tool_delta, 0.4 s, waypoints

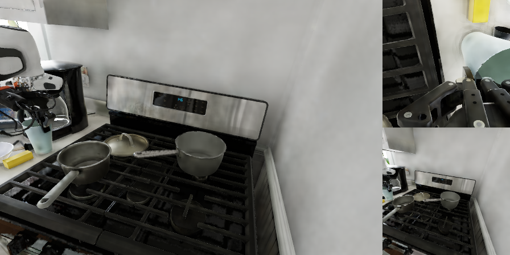R -519 371 636, -6 99 13, -92 -10 38, 4. Camera 486, 5 43 90, 99 -11 0

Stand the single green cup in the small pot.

R500478414500501500496
